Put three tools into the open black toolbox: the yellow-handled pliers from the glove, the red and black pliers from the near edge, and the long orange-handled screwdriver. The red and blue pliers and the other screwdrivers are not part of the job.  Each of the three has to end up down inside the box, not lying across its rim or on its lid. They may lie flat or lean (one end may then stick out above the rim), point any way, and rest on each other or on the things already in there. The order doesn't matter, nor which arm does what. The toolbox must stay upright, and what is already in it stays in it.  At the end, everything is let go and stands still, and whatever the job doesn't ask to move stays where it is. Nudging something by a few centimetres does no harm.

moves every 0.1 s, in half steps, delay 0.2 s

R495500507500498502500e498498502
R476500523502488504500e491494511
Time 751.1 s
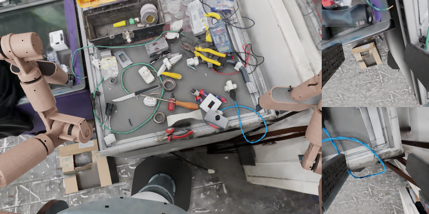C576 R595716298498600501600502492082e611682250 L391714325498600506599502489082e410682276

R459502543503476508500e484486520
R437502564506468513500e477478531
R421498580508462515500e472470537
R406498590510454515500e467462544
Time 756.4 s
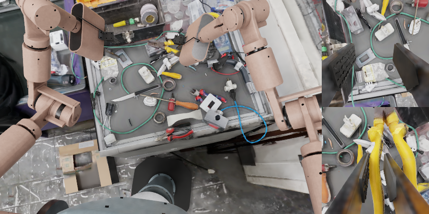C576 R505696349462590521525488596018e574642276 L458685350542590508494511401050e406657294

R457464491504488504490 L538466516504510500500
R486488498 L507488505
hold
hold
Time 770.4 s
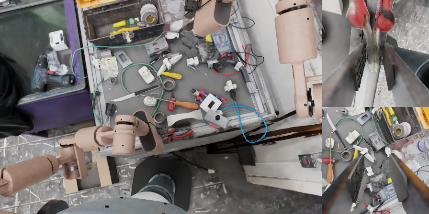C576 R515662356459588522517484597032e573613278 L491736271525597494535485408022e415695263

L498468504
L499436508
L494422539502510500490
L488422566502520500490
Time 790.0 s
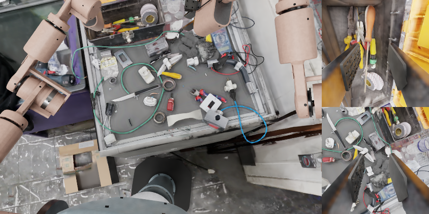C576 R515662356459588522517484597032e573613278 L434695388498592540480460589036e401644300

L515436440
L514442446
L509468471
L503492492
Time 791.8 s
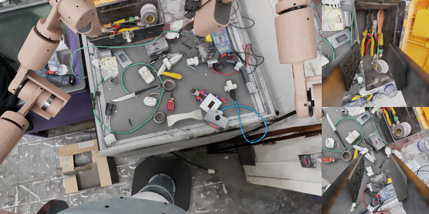C576 R515662356459588522517484597032e573613278 L437680374498591540480460589036e400646299

done
